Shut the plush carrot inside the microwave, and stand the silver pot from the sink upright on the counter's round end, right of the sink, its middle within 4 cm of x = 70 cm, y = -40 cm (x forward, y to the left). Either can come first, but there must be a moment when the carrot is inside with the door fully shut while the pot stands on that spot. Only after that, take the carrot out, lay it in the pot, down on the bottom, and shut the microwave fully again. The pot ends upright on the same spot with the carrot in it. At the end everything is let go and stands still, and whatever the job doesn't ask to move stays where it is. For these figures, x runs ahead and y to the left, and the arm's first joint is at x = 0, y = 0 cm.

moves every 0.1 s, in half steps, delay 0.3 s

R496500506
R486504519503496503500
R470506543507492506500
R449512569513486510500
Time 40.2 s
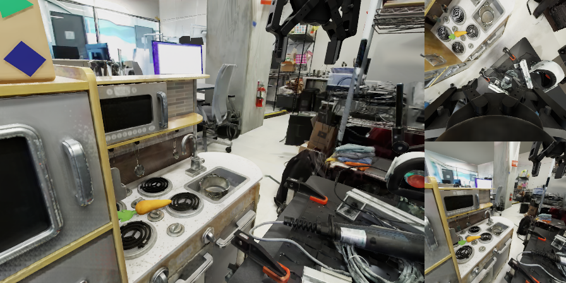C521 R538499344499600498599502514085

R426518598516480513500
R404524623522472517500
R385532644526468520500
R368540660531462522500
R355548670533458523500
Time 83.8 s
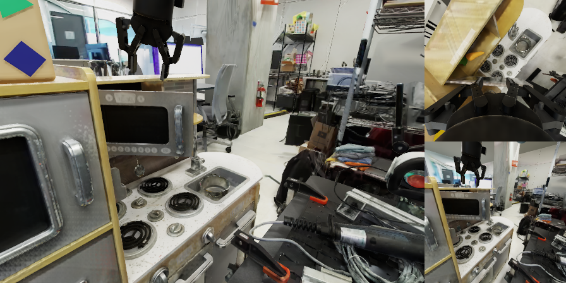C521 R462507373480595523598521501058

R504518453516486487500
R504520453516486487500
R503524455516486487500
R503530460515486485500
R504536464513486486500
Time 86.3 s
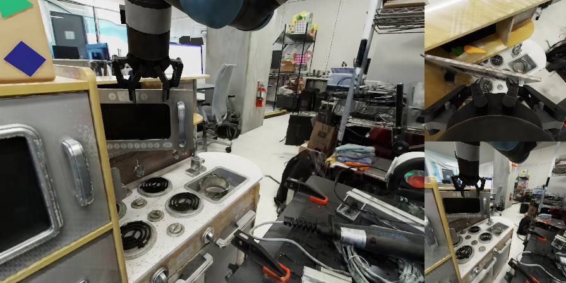C521 R462520373481587546593501537058

R496516547505484502500
R495516545505484502500
R493516546505484502500
R492516547505482502500
R491514545507482501500
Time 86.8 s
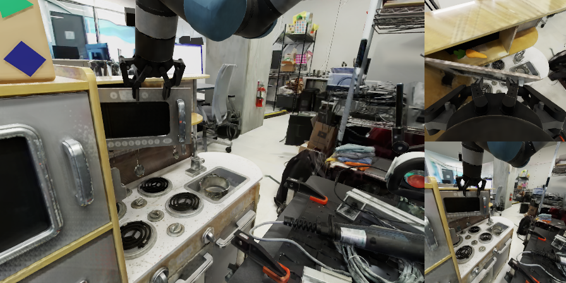C521 R461520380475585547589501545058

R489514546507482501500
R487512547507482501500
R484512546505482502500
R484512546505482502500
R482510545505482502500
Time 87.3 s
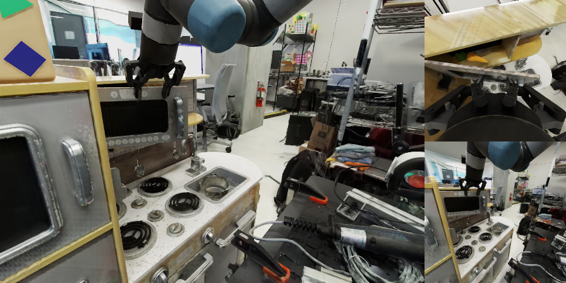C521 R460521386470582548585500553058

R482510545505482502500
R480510545506484504500
R479510543504484505500
R484512535503488503500
R483512531503488503500
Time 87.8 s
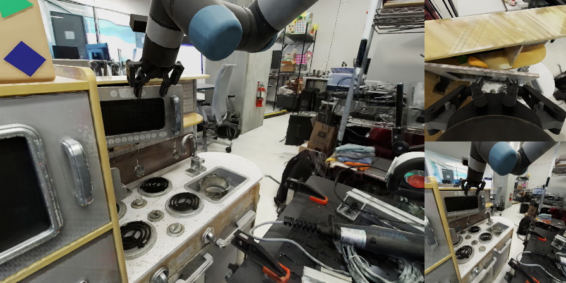C521 R457521393463580547579500562058

R485512530503488501500
R486512528503488501500
R485510526503490501500
R487510525503490501500
R486510523503490501500
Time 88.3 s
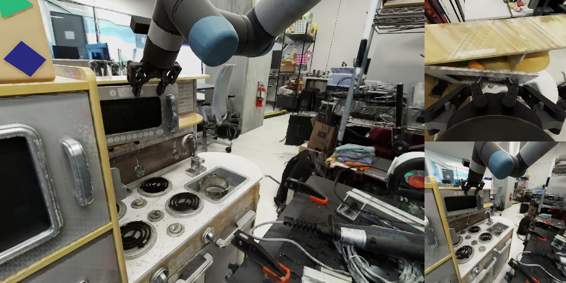C521 R454521398458578547575500566058

R488512523501492502500
R489512520501492502500
R488512518501492502500
R490512517501494502500
R491512515501494502500
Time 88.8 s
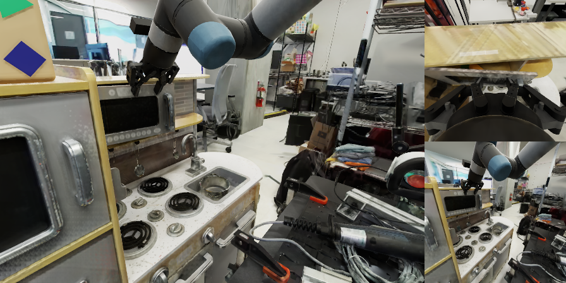C521 R452521401455577546571500570058

R491512515
R493512514500496500500
R494512511
R496512510500496500500
R496512510
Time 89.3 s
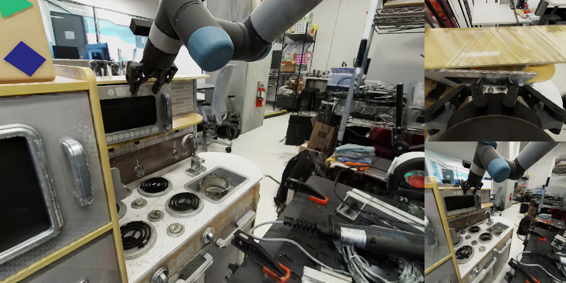C521 R450521403452575545569500573058

R495512509
R495512509500496500500
R495512509
R495512509
R495512509500496500500
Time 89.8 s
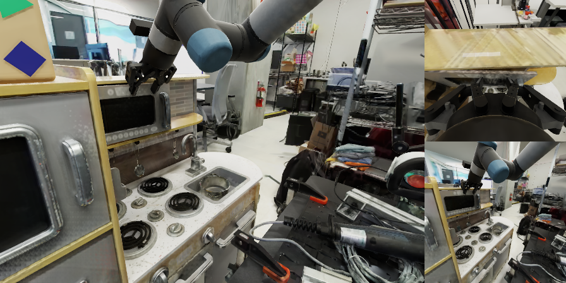C521 R449521404451575544567500574058

R495512509
R495512509
R498512510500496500500
R498512510
R497512508
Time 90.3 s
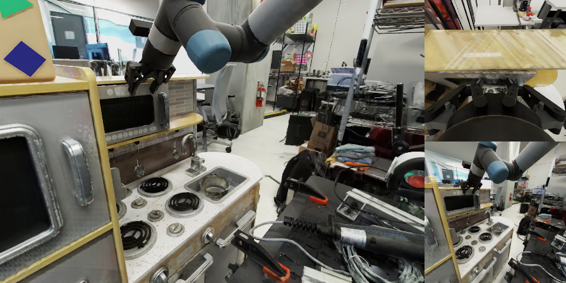C521 R448521405450574544566500575058

R499512507
R500512504
R502512504
R502512504
R502512504
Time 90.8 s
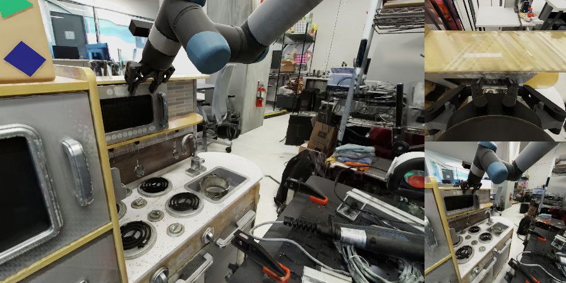C521 R448521406449574544565500576058

R501508502
R500506500
hold
hold
hold
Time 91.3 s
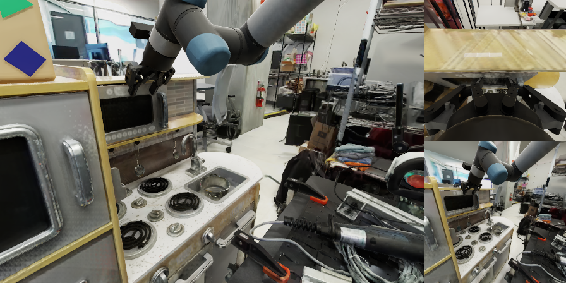C521 R448522406449574543565500576058

hold
hold
R507488497500500500484
R515480494500500500484
R522472491500500500484
R527466487
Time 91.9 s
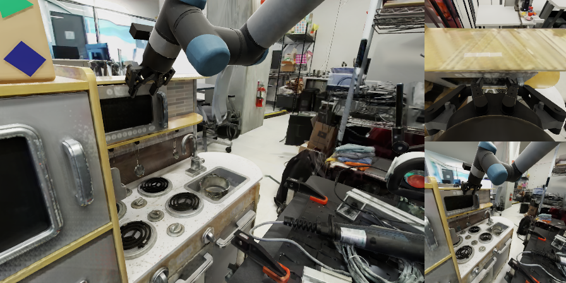C521 R448522406449575543565500576058

R531462485500500500495
R532460484
R534460483
R534460483
R535460485
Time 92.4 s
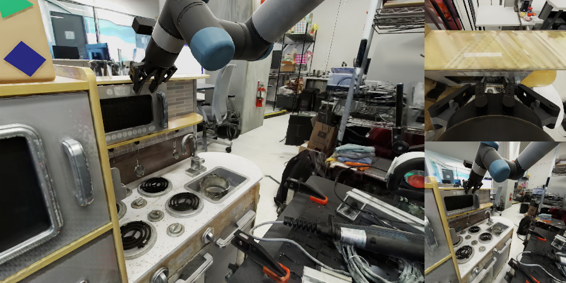C521 R451518405449575543565500576042

R535460485
R535460485
R534460483
R534460483
R534460483
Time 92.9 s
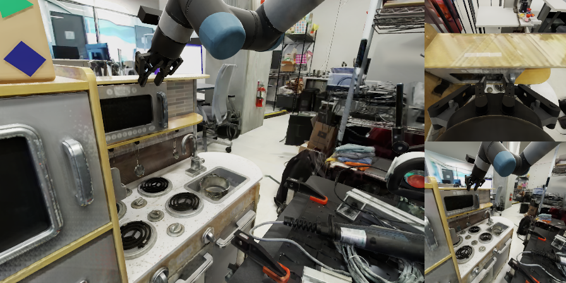C521 R455513403449575543565500576043

R534460483
R534460483
R534460483
R534460483
R534462483
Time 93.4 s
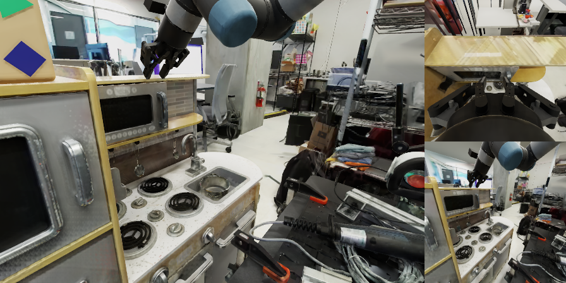C521 R459508401449575543565500576043

R534462483
R534462483
R534462483
R527470487
R519478490
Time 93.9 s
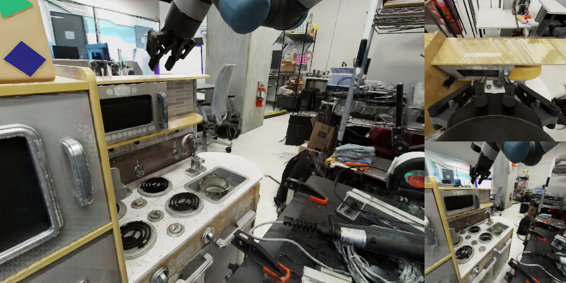C521 R464503399449575543565500576043

R512486493
R508492494
R506496498
hold
hold
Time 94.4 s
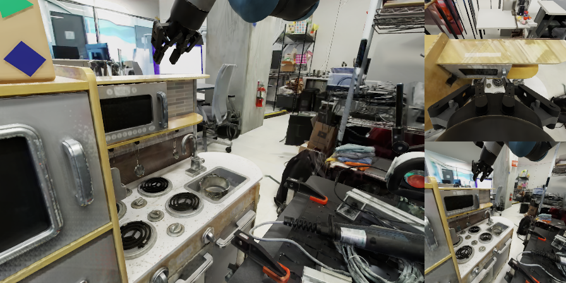C521 R468498397449575543565500576043

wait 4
R502516514
R510560550497502493500
R530624602494504485500
R558704658488506477500
R555680640490504481500
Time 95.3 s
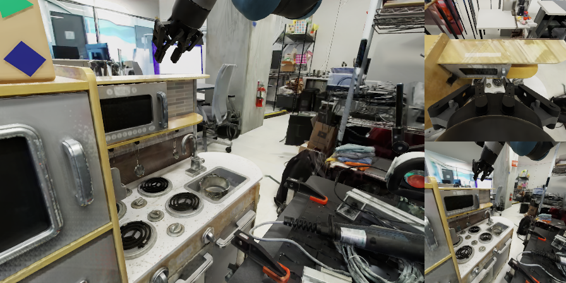C521 R468498398449575543565500576043

R585738670485506476500
R569684627488504481500
R602744650484506477500
R582692613486504482500
R622756631483504479500
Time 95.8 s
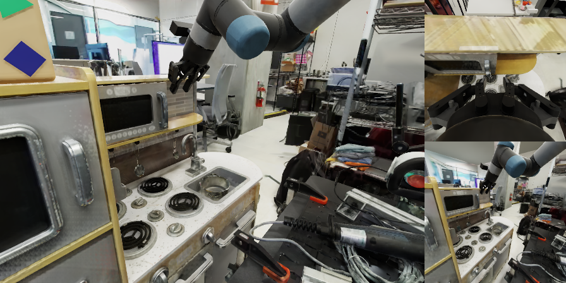C521 R475523416458581540566497575043

R598700598485504485500
R635756604481504482500
R605696575486504487500
R635740573480504484500
R604682552485502489500
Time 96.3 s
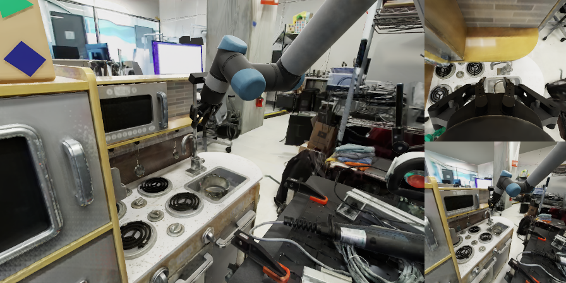C521 R490556435467588534568497573043

R622710546482502488500
R621706536483502490500
R607680527485502491500
R579632517489502494500
R550582509492502497500
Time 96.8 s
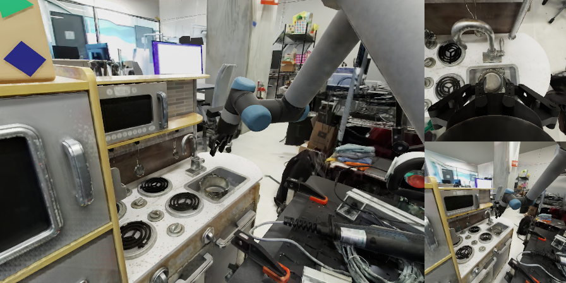C521 R508587445474593527569498573043

R526546506
R512524503
R505512502
R503508501
R501504502
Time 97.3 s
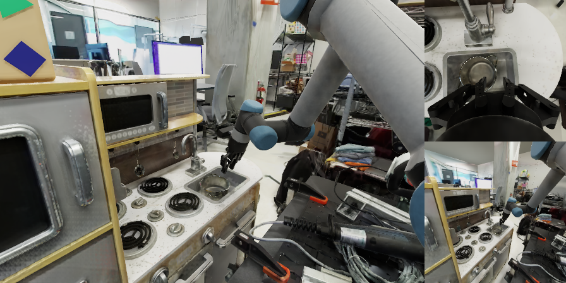C521 R519606447478595522569500572043

hold
hold
hold
hold
R496510502
